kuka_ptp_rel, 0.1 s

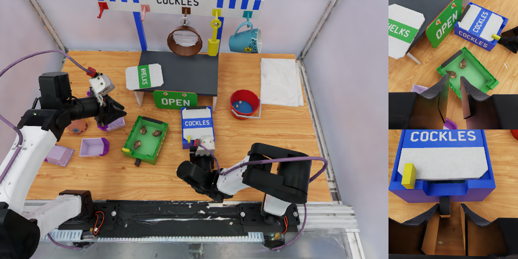R joints 70 99 24 32 63 38, 228 -77 21, 94 2 -33, 3 -100 2, 31. L joints -2 63 52 -29 48 31, 285 181 215, 48 -76 -44, -84 -54 1, 19. Camera -112 -39 855, 46 -1 -89, 0 -100 2

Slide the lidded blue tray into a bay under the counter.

R: PTP_REL {A1 -0.02, A2 0.00, A3 0.04, A4 -0.18, A5 0.05, A6 0.06}
R: GRIP(31.6)
L: PTP_REL {A1 -2.74, A2 6.51, A3 5.87, A4 -3.62, A5 -0.08, A6 3.10}
L: GRIP(20.0)
